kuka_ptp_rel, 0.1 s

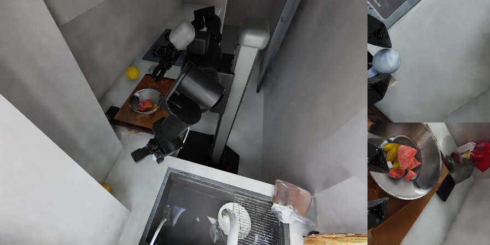R joints 55 -95 -48 -148 -97 33 -21, 358 -129 400, 50 50 -71, 70 -72 -1, 41. L joints 151 34 96 -150 150 7 7, 138 405 332, 29 -11 -95, 73 -61 30, 44. Camera -134 786 1182, 18 -60 -78, -96 -28 0

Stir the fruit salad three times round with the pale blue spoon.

R: PTP_REL {A1 -0.37, A2 -4.84, A3 -1.29, A4 0.55, A5 -8.07, A6 -3.24, A7 -4.74}
R: GRIP(40.1)
L: PTP_REL {A1 -2.04, A2 3.15, A3 1.60, A4 1.14, A5 3.74, A6 1.05, A7 0.78}
L: GRIP(0.0)
